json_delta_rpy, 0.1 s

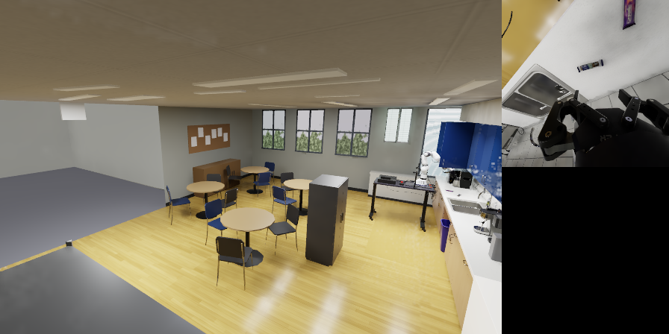R 483 -208 309, 35 -25 -90, 60 80 1, 87. Camera -350 -6208 1535, -54 82 -21, 83 55 0

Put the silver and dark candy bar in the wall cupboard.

{"arm": {"position": {"x": 4.5, "y": -2.9, "z": -10.6}, "rotation": {"roll": -0.6, "pitch": -0.4, "yaw": -3.6}}}
